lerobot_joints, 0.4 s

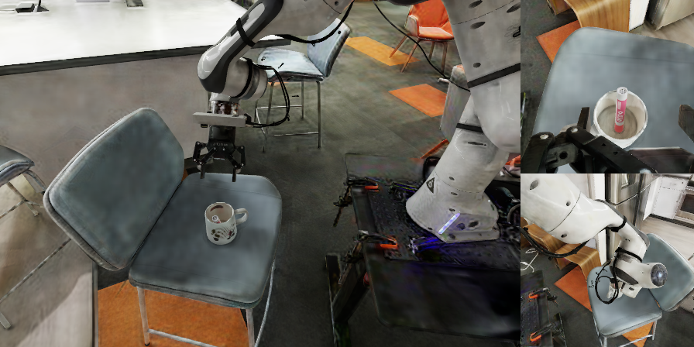R joints -19 38 4 -105 44 123 45, 603 -28 208, 1 64 -77, 100 -4 -1, 88. Camera 456 523 750, 4 -74 -67, -100 -8 4
{"j1.pos": -19.0, "j2.pos": 37.8, "j3.pos": 4.0, "j4.pos": -104.8, "j5.pos": 43.7, "j6.pos": 123.1, "j7.pos": 45.0, "grip.pos": 100}

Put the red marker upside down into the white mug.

{"done": true}
